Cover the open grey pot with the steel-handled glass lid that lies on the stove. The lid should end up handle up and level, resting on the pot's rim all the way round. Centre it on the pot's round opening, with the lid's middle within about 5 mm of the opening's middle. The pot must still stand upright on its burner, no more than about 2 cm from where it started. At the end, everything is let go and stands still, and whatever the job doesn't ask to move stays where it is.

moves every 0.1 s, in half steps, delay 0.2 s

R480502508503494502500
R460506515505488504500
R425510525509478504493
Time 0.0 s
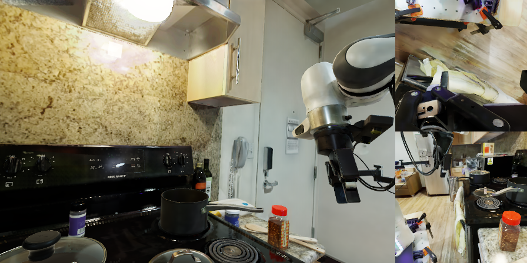C497 R581528355505594466459471413088e670453304

R398512535511472505493
R371514545514466505489
R353516554515462506494
R341518561515460506490
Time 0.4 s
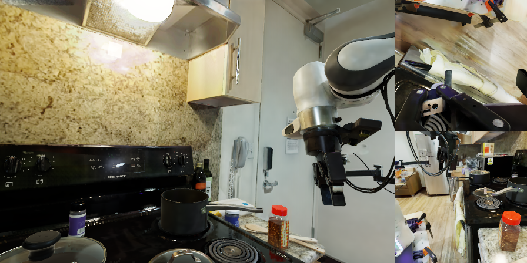C497 R573530357505595471468473409080e666450308

R337520563515458506495
R335520566517456507491
R335522566518456506495
R335522566520456507490
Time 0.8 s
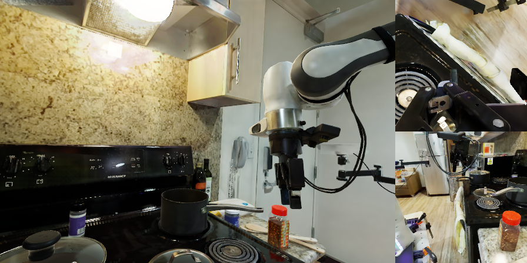C497 R551533364504598479487480403068e650444317

R335524566520456507494
R335526566520456507490
R336530564518458506494
R349532559518462506492
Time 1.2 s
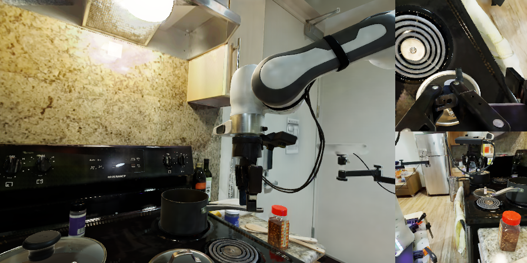C497 R528537371503599488508488401056e630443324

R364532552516466504500
R394532542515472503500
R418530532512478504500
R448518524509486501500
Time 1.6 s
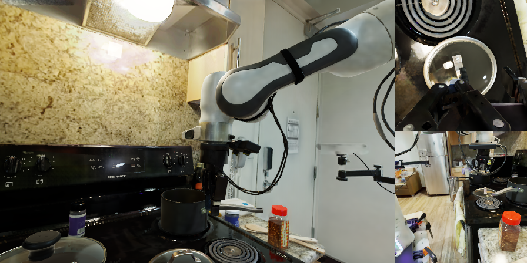C497 R507544378501600496526496404047e612446329

R467504518506490502500
R482494514506492502500
R486488512506494502500
R490488510506496502500
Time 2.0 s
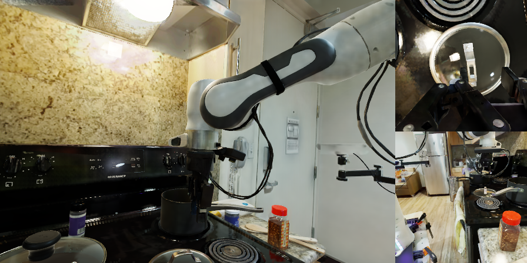C497 R502547379501600498530498405047e606448330

R490490510503496502500
R493494507
R495496504
R498500503
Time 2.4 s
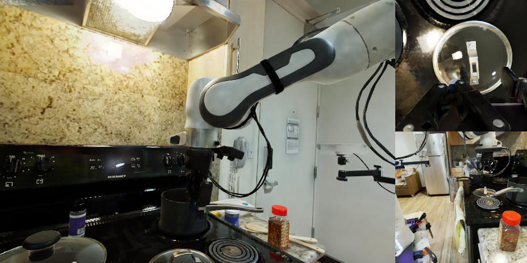C497 R500546380500600499532499405047e605448330

hold
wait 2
R492522497500498500500
R484542491500496500500
R473572483500492500500
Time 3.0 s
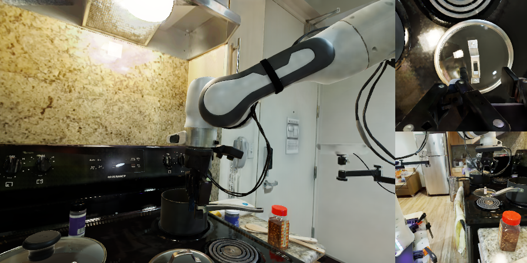C497 R500546381500600500533500405047e605448330

R468598477500490500500
R471604475498488499500
R478600476498488499500
R487576483497490500500
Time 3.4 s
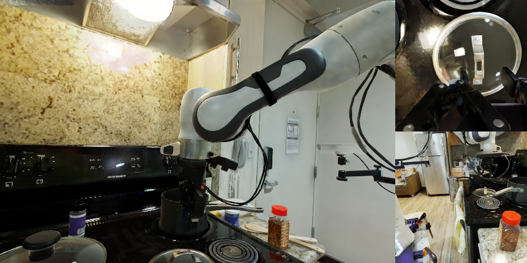C497 R496555379500600501536501407047e600451331

R494556488497492500500
R500536490
R503524490
R505518489
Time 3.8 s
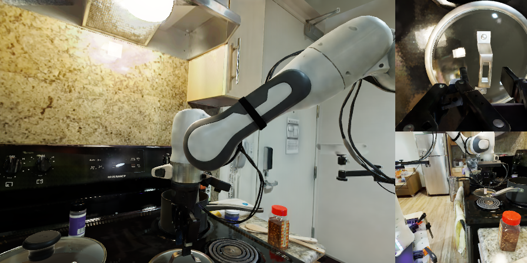C497 R493568378501600502542501409047e593454332

R505516489
R507516487
R507516487
R507512487
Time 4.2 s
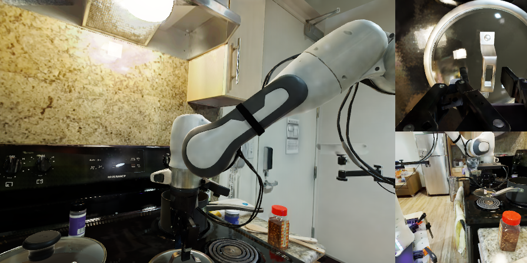C497 R493570378501600502543501410047e592455333

R507508487
R507504487
R507502487495502504500
R505502489495502504500
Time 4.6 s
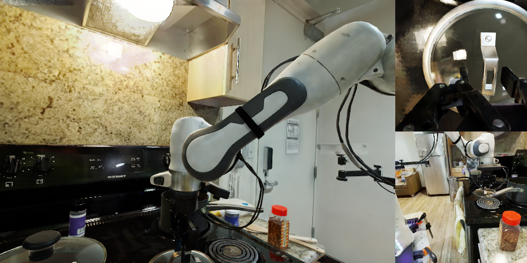C497 R493572378502600502543501410047e591455333

R506498492
R506496495
R507492497
R506492499
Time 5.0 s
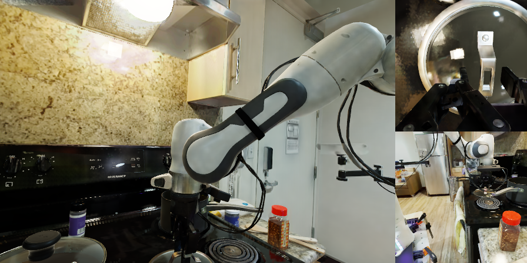C497 R493573377501600500542500409047e592455333

R503494500
hold
hold
hold
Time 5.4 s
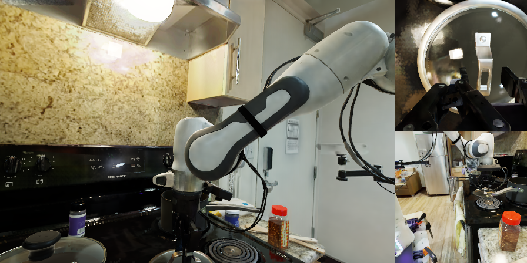C497 R494572377500600500542500409047e593455333

hold
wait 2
R499502502501500498460
R499502502501500498460
R499502502501500498460
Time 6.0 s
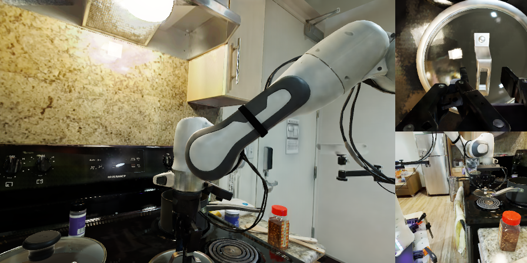C497 R494572376500600500542500409046e593454333

R499502502501500498465
R499502502501500498475
R499502502501500498482
R499502502501500498482
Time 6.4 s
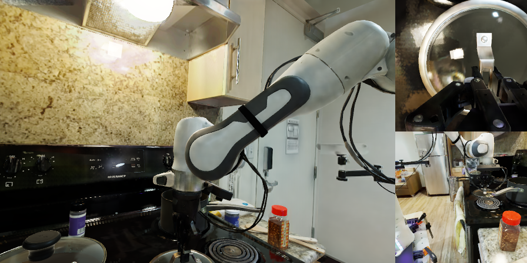C497 R494572377500600500542500409018e593454333

R499502502501500498482
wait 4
R502488504501512498490
R503472507500522500490
R509444511500536500490
R513416517500546500490
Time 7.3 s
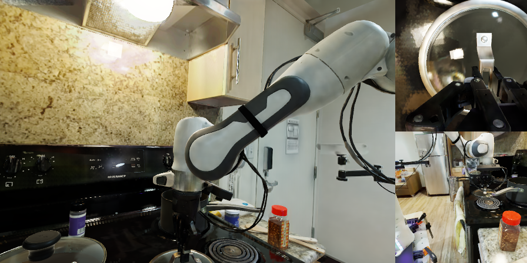C497 R494572377500600500541500409018e593454333

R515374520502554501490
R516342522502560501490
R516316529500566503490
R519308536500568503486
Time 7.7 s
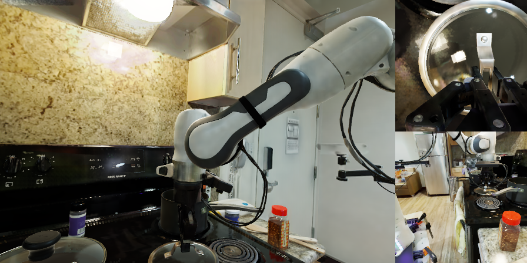C497 R494564379501600500520499402016e595453333

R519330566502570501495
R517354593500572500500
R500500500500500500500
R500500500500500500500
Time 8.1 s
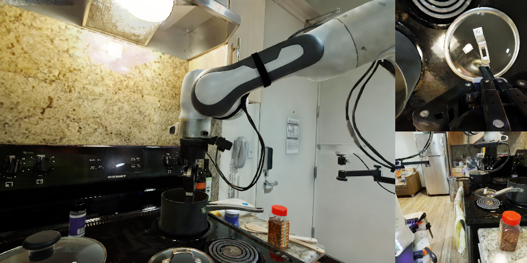C497 R496534388499600500482500402000e602450332

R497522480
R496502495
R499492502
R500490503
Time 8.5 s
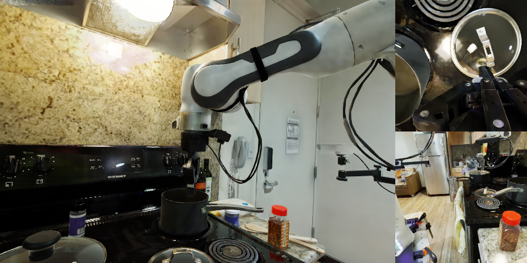C497 R496536388501600500483500401000e601450332

R500490503
R496512492502496504540
R493534483502488504540
R491570469500478503540
R490598456499468502534
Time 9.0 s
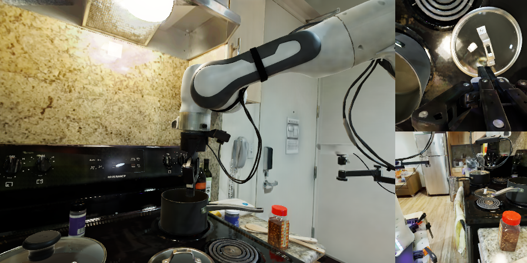C497 R496536388500600500483500401008e601450332

R490618456500462500525
R490628459500458500516
R495618469499460502507
R496606478499464502500
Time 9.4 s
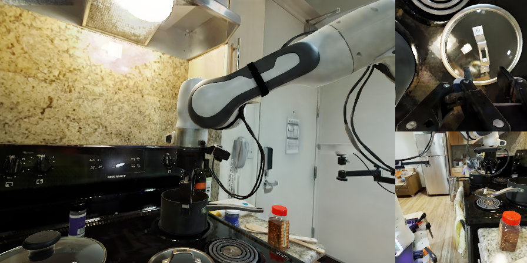C497 R494549383500600500496500400042e599451332

R501580486498474503500
R500560490498482503500
R500542493498488503500
R500530493498492503500
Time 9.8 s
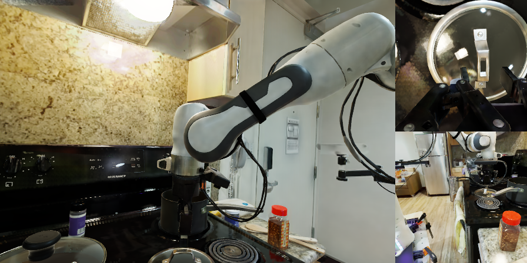C497 R493564380500600501512501401046e594453332

R502524494496494505500
R502522494496496505500
R502520494495496504500
R502520494496496502500
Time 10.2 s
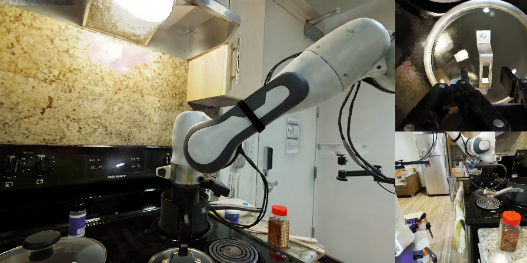C497 R493568380500600502514502401046e593454333

R500516493495496504500
R499514494495498504500
R499510494495498504500
R500508493495498504500
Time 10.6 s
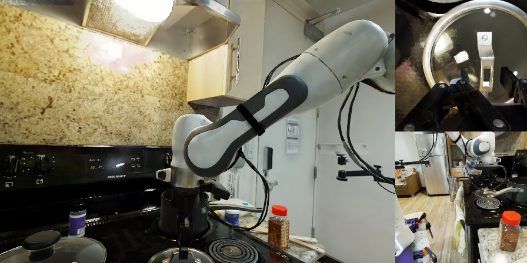C497 R493570380500600502515502401046e592455333

R500506493495498504500
R500506493495498504500
R501506496
R502504497
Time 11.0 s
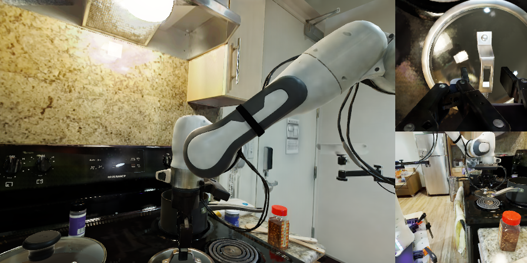C497 R493571379500600501515501401046e592455333

hold
hold
hold
hold
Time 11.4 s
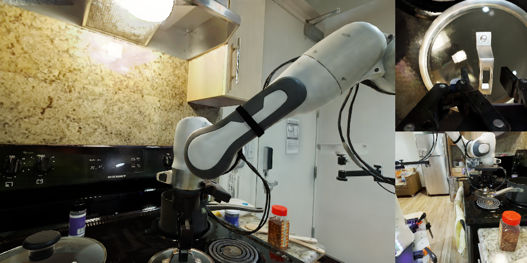C497 R493572379499600500516500401046e592455333

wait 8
R501500498
R501504498
R501504498500500500460
R501504498500500500460
R501502498502500501460
R500502500502500501467
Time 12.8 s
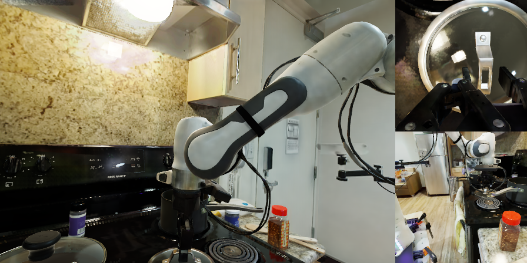C497 R493572379499600500516500401037e592455333

R501502498500500500477
R501502498500500500482
R501502498500500500482
R501502498500500500482
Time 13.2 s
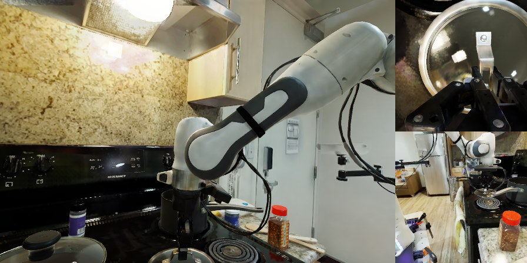C497 R493572379498600500516500401018e593455333

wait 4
R506490499501508498490
R512478501501516498490
R523454502501526498490
R532430503501532498490
R540394509501538498490
R543366512501544498490
R543342519501548498490
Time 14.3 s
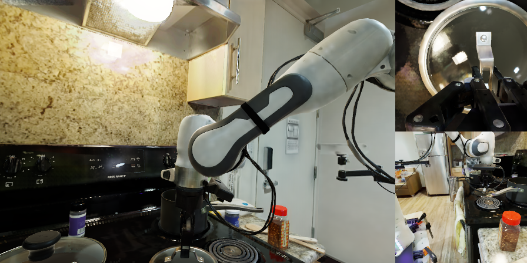C497 R495569378498600499505499400018e596453332

R539330525502550497490
R528330547504552495490
R515334568504552495490
R501362602504554495490
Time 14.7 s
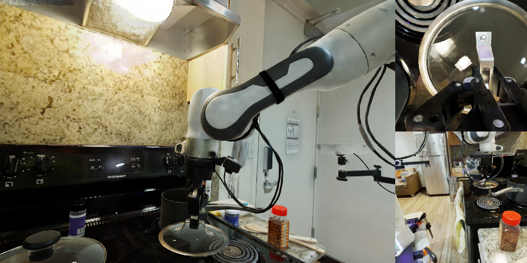C497 R500549380497600498483498402018e605448330

R493388630504554495490
R485424654505554494490
R474452666503554492490
R465476665500552493490
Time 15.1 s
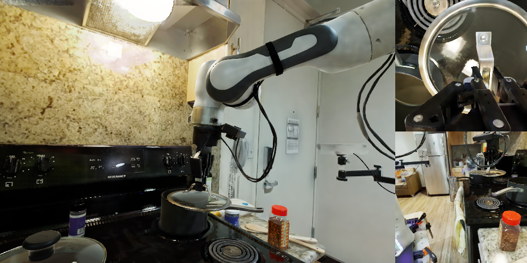C497 R503530392496600499459497409018e608448332

R459488660500550493490
R457494642499546494490
R459492626499544494490
R463490599501540496490
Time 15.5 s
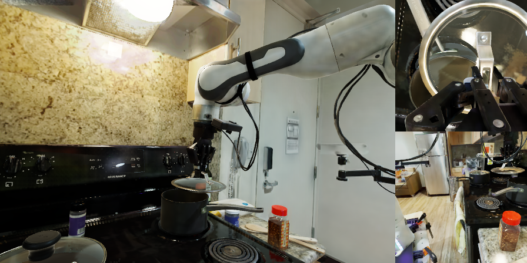C497 R502527418497600500436498424018e597454340

R469486581501536496490
R474484550501524496490
R479482529501514496490
R482480514501508496490
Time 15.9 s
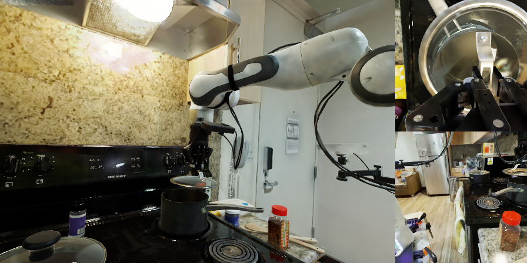C497 R499528430497600500425498434018e590461347

R487480508501506496490
R491482506501506496490
R494484505500506497490
R491484506
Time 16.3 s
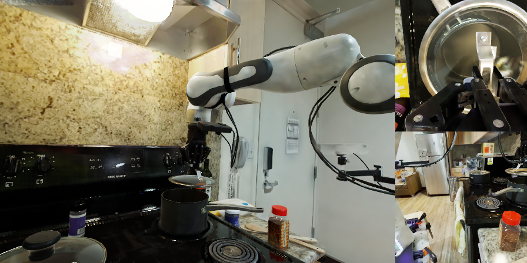C497 R498528432498600500423499437018e587464349

R490482507
R491482506
R493484503
R497490500
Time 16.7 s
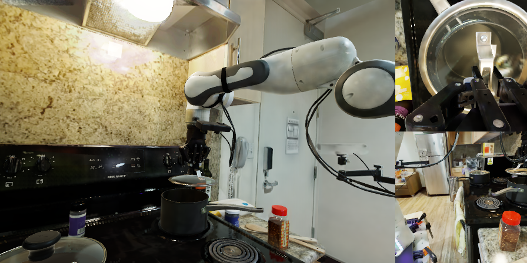C497 R498528432499600500421499438018e586465350

R500496500
hold
hold
R501502498
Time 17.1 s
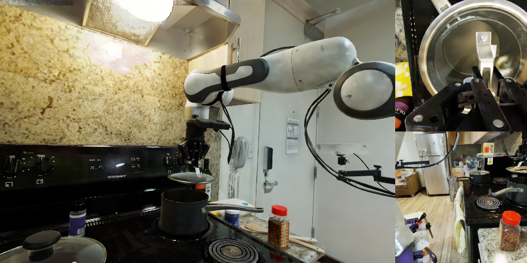C497 R497526433499600501421499438018e585466350

R492522501
R481542506
R472558512501500498490
R467564518
R467552518
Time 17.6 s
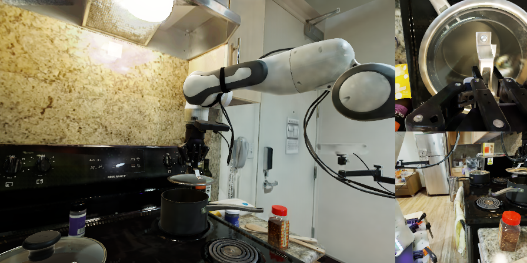C497 R496530432500600499421500438018e584468351

R470542518
R476530517
R480522515
R482518514
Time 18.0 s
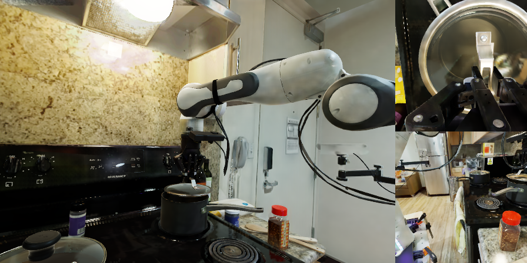C497 R493537434502600500421501438018e581471352

R483516513
R485518514
R486518512
R489520512
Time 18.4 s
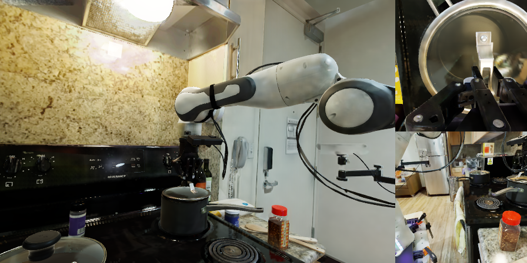C497 R492540435502600500421501438018e580473353

R490514510
R491514509
R493512507
R493512507
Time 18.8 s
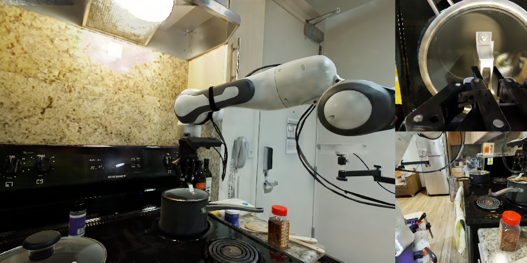C497 R492542435501600500421501438018e579473353

R493512507
R493512507
R494512505
R497510500
R502506497
R502506497
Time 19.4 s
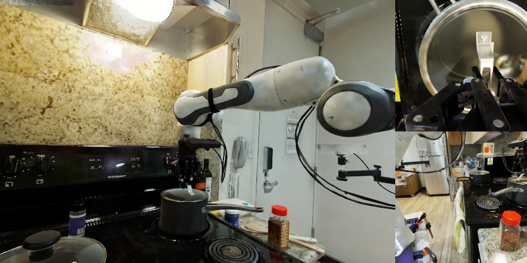C497 R490543436500600501421501438018e579474354

R502504497
R502504497
R502504497501500498534
R502502497501500498535
R502502497501500498534
